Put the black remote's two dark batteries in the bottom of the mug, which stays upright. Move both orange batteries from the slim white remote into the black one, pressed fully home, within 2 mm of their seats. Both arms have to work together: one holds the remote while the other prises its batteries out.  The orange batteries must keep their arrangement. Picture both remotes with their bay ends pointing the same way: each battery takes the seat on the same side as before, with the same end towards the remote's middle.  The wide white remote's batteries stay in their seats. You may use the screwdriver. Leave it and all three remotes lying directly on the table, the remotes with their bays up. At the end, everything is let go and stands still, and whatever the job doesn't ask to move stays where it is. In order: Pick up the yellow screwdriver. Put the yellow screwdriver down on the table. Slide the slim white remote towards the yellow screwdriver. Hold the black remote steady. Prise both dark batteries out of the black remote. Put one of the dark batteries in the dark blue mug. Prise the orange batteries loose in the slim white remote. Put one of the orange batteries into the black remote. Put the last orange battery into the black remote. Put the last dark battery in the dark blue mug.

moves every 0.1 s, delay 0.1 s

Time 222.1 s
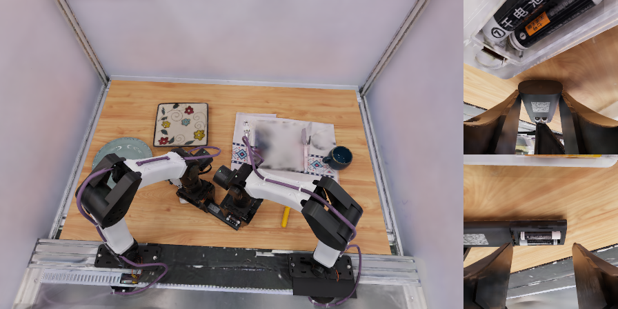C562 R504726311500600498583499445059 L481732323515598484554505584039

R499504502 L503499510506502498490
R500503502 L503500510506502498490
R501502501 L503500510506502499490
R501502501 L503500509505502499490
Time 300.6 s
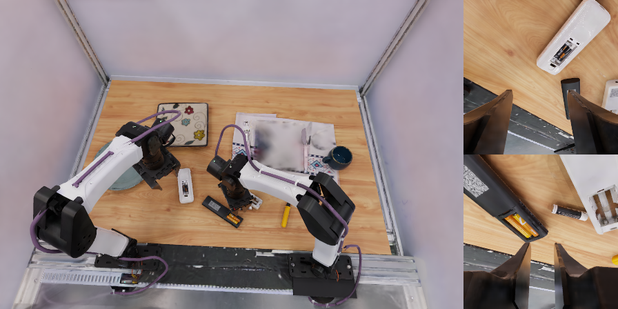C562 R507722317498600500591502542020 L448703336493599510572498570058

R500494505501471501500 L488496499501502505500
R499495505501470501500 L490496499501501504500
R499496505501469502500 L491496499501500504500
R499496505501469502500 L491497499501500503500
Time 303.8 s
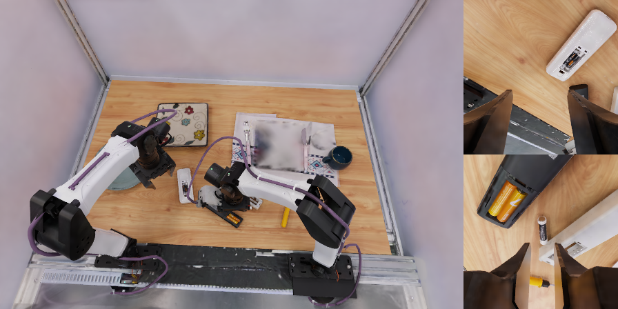C562 R510724320496600499494501600020 L444701336488599512573501568058

R499512499
R498512500
R498512502
R499514501
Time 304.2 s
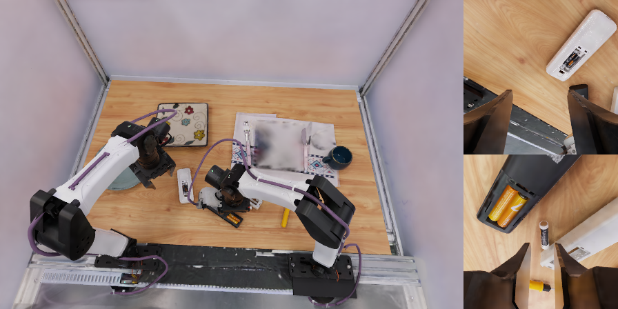C562 R510726320495600499494500600020 L444701336488599512573501568058

R500516501
R501514501
R500515501
R500516501
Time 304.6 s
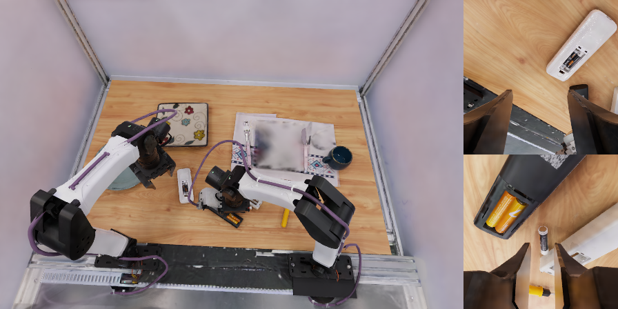C562 R509728320494600500494499600020 L444701336488599512573501568058

R501515500498501498500
R502513500498501497500
R501510500498501498500
R501509500
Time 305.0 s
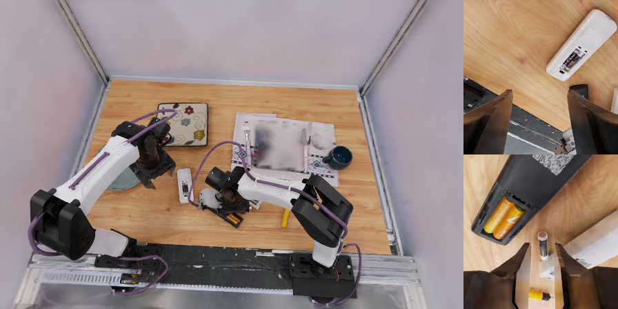C562 R509729320494600500494500600020 L444701335488599512573501568058

R501508500
R502508500499501498500
R502507500
R501504501499501499479
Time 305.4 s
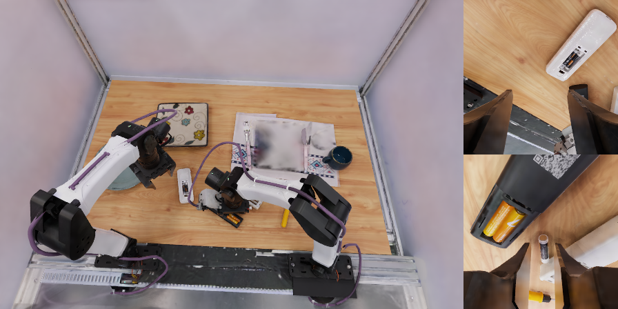C562 R509731320495600499494501600020 L444701336489599512573500568058

R501502501500501499479
R501501501500501499489
R501501501500501499491
R501500501500500499491
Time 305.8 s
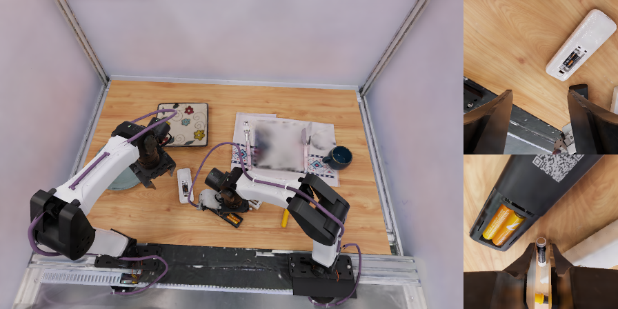C562 R509731320495600499495501600009 L444701336489599512573500568058

R501500501500500499491
hold
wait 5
R500500501500500500514
R500500500500500500507
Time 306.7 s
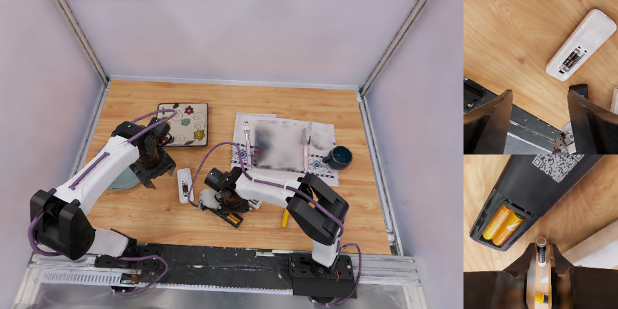C562 R509731320496600498495501600009 L444701336489599512573500568058

R500500500500500500506
R499498501
R499498501
R499498501
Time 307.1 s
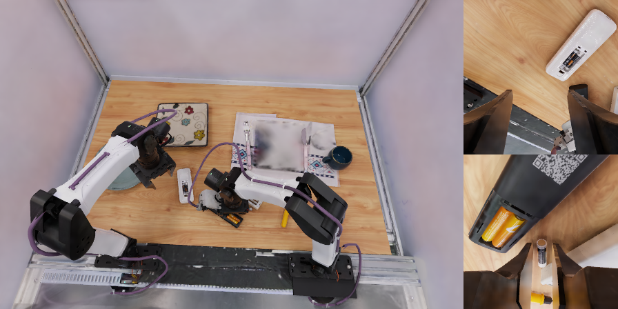C562 R510732320497600498495502600016 L444701336489599512573500568058

R499498500
R500499501
R502500501
R503501501
R504502500
R504502500
R504502500
R504502500
R504502500
R504502500
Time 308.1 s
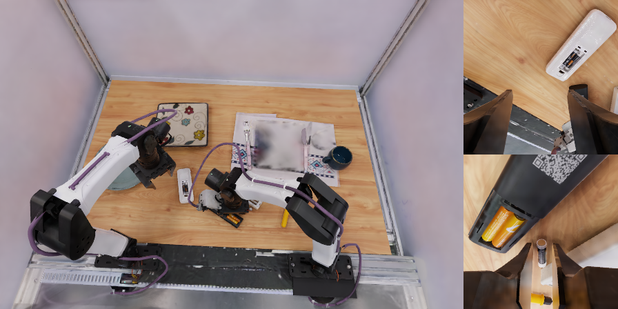C562 R510732320496600499495501600016 L444701336489599512573500568058

R504502500
R503502500
R503502500
R503502500
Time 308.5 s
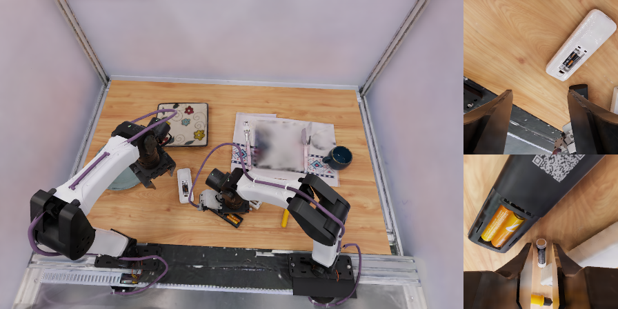C562 R510732320495600499495501600016 L444701336489599512573500568058

R503502500
R503502500
R503502500
R503502500
R503502499500500499484
R503502500500500499484
R503502497499500499491
R503502497499500498491
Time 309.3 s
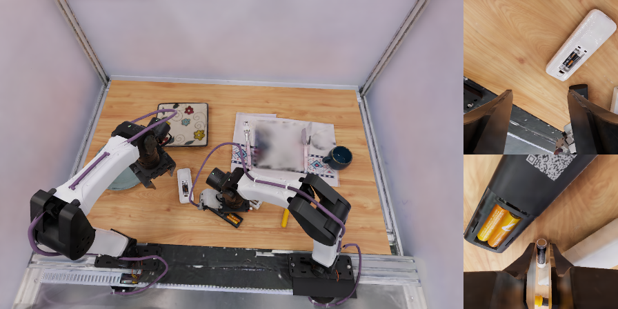C562 R510732321495600500495500600009 L444701336489599512573500568058

R503502497499500498491
R502502497
R502502497
R501502498
R501502498
R501502498
R501501498
R501502498
R501502499
R502501499
R502501499
R501501499
R501502499
R501501499
R500495498
R499489497
R499479498
R497468499
R504451510502504503491
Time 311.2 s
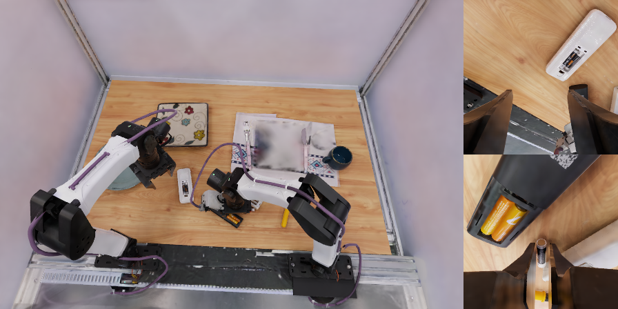C562 R513732319499600497495503600009 L444701336489599512573500568058

R510438521504508506491
R521439527505512507491
R527444531506514507491
R529454530506514506491
